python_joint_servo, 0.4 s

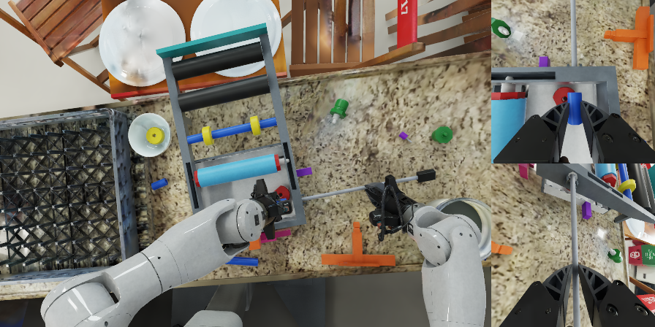R joints -100 13 76 -88 24 -32 46, 413 -416 96, 35 46 -82, 87 17 47, 10. L joints 140 104 -134 -88 -129 29 -14, 366 -176 97, 7 -34 -94, -98 -20 0, 22. Camera 476 -204 1101, 0 12 -99, 1 -99 -12
right.servo_j([-1.738, 0.235, 1.329, -1.538, 0.425, -0.554, 0.794])
right.gripper.move(0.010)
left.servo_j([2.440, 1.808, -2.342, -1.532, -2.249, 0.498, -0.252])
left.gripper.move(0.022)

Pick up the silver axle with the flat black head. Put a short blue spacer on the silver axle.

right.servo_j([-1.722, 0.245, 1.307, -1.562, 0.427, -0.541, 0.781])
right.gripper.move(0.000)
left.gripper.move(0.000)
